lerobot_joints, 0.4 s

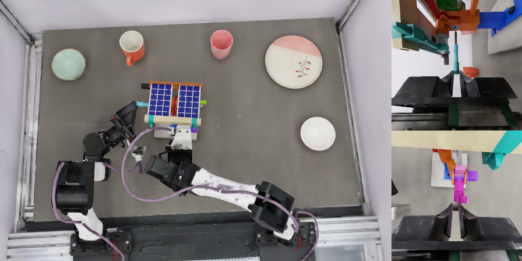R joints 64 108 83 -42 47 59, 273 23 117, 76 -8 -65, -9 -100 2, 14. L joints -4 110 31 80 49 90, 423 170 142, 60 -80 0, 1 1 -100, 15. Camera -14 -11 1441, 26 -1 -97, -5 -100 0
{"right_j1.pos": 64.4, "right_j2.pos": 108.1, "right_j3.pos": 83.0, "right_j4.pos": -42.4, "right_j5.pos": 47.3, "right_j6.pos": 58.8, "right_grip.pos": 17, "left_j1.pos": -4.1, "left_j2.pos": 109.8, "left_j3.pos": 31.1, "left_j4.pos": 80.4, "left_j5.pos": 48.8, "left_j6.pos": 89.8, "left_grip.pos": 17}

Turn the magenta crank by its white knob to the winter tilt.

{"right_j1.pos": 65.1, "right_j2.pos": 111.6, "right_j3.pos": 90.8, "right_j4.pos": -48.2, "right_j5.pos": 47.3, "right_j6.pos": 59.9, "right_grip.pos": 0, "left_j1.pos": -4.1, "left_j2.pos": 109.8, "left_j3.pos": 31.1, "left_j4.pos": 80.4, "left_j5.pos": 48.8, "left_j6.pos": 89.8, "left_grip.pos": 0}
